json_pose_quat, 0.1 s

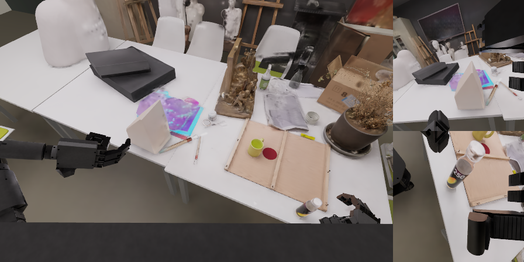R 259 -573 206, 36 32 -88, -42 90 15, 124, tips -61 -28 152, -103 -170 146, -78 -189 142, -6 -90 64. L 452 377 465, 83 30 -46, 31 -95 -6, 129, tips -61 47 147, -95 192 126, -74 219 119, -11 105 32. Base. Camera 58 -3 1046, 61 1 -79, 1 -100 -1
{"right": {"position": [0.259, -0.573, 0.206], "rotation": [0.216, -0.191, 0.950, 0.122], "gripper": 0.124, "thumb": [-0.061, -0.028, 0.152], "index": [-0.103, -0.170, 0.146], "middle": [-0.078, -0.189, 0.142], "ring": [-0.006, -0.090, 0.064]}, "left": {"position": [0.452, 0.377, 0.465], "rotation": [0.105, -0.847, -0.120, -0.507], "gripper": 0.129, "thumb": [-0.061, 0.047, 0.147], "index": [-0.095, 0.192, 0.126], "middle": [-0.074, 0.219, 0.119], "ring": [-0.011, 0.105, 0.032]}, "base": [0.000, 0.000, 0.000]}

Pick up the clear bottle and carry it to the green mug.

{"right": {"position": [0.260, -0.572, 0.199], "rotation": [0.230, -0.195, 0.945, 0.126], "thumb": [-0.060, -0.028, 0.152]}, "left": {"position": [0.451, 0.377, 0.465], "thumb": [-0.062, 0.047, 0.147]}, "base": [0.000, 0.000, -0.001]}
